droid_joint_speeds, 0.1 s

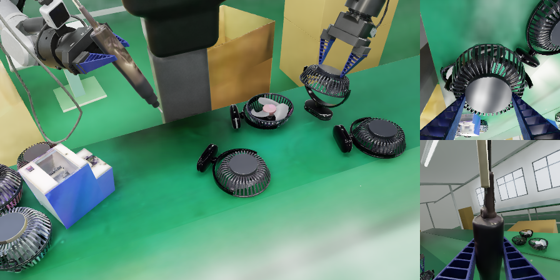R joints 35 -64 -6 -138 -34 -29 -59, 339 -205 410, 77 56 30, 63 -74 -23, 37. L joints -32 115 -58 -114 134 44 -7, 257 350 182, 7 -35 -93, 96 27 -3, 74. Camera 933 -214 700, -70 20 -68, 33 94 -6

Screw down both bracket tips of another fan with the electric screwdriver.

[0.00, 0.00, 0.00, 0.00, 0.00, 0.00, 0.00, 1.00, 0.03, -0.07, -0.04, -0.01, -0.09, -0.11, 0.01, 0.68]
